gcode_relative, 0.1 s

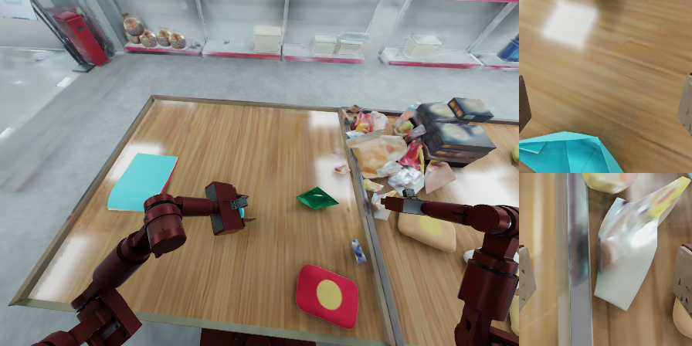R 512 -501 146, 48 -10 -87, -16 -99 3, 65. L 485 32 180, 26 -61 -75, -95 -29 -9, 70. Base. Head 0 58. Camera 273 2 744, 53 -2 -85, -2 -100 1

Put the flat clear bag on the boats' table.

T1 G91 G1 X-1.1 Y-9.2 Z-15.5 A-0.5 B-0.5 C-1.9 S65.0
T2 G91 G1 X0.0 Y0.0 Z0.0 A0.0 B0.0 C0.0 S68.5
